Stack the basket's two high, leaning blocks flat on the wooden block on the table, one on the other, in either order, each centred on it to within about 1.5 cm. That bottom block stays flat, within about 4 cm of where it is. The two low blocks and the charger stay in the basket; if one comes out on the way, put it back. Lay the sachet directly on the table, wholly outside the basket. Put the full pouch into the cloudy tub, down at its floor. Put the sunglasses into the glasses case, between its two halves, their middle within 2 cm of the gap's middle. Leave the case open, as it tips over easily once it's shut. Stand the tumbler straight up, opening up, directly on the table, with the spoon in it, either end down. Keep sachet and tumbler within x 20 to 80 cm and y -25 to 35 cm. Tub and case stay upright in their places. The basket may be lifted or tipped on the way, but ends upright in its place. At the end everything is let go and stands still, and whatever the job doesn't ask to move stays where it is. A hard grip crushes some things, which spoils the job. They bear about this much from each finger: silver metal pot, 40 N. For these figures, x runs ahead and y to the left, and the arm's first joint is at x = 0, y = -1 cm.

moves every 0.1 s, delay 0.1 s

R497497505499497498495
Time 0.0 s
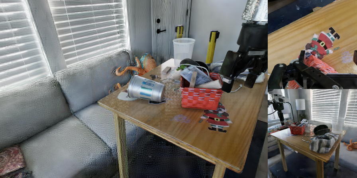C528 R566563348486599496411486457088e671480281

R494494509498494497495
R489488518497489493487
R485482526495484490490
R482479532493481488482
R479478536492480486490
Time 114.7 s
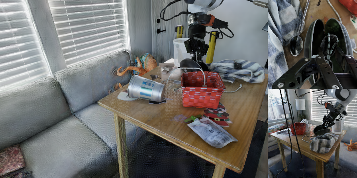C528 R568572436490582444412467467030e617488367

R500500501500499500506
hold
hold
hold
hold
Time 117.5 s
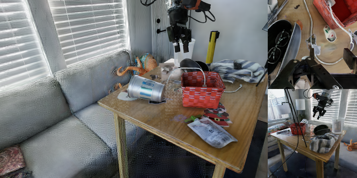C528 R545555420508590457427476436058e611482355

R465498468509491499506
R466500467509491499507
R465501467509491499507
R466502468509491500507
R466504469509491500508
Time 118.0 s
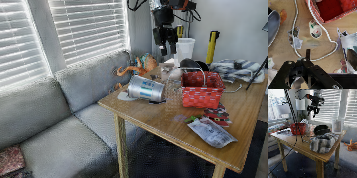C528 R530554409514594468438483423071e607481350

R466505470509491500507
R466506470508491499505
R467507471508492499510
R469508475507493500510
R472508480507494500509
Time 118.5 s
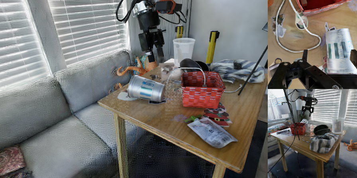C528 R517555398519596480451492413084e602481345

R476508484506495500500
R481506489504497500500
R483505491503498501500
R484504494503499501500
R486503495503500501500
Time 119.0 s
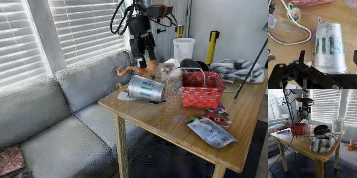C528 R510557392522597487459497409088e599482343

R486503494503500501500
R487503494
R487503493503500501500
R487503494
R489502495
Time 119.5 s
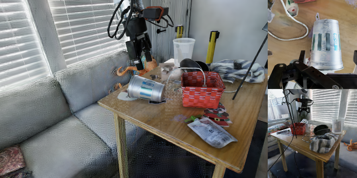C528 R507558390522597490462499408088e598483342

R492502497
R494502498
R495501499
R495501499
R495501499
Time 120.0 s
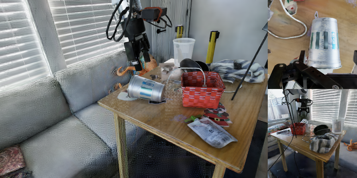C528 R506558389522597491462499407088e597483342

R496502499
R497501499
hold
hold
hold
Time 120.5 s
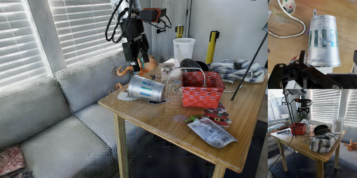C528 R504558389521597491460500408088e597483342

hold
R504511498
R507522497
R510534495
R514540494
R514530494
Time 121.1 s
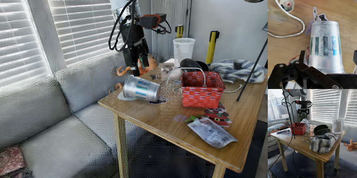C528 R504564389520597491460500408088e597483342

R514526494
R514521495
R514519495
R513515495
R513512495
